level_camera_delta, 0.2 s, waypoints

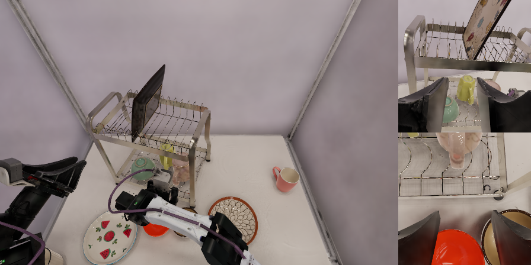R -124 750 361, 31 55 78, 94 -6 -33, 62. L -343 444 318, 36 -28 89, 90 -16 -41, 33. Camera 877, 0 72 69, 100 0 0

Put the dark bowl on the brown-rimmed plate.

R502500497498501501499 L500500500500500500501
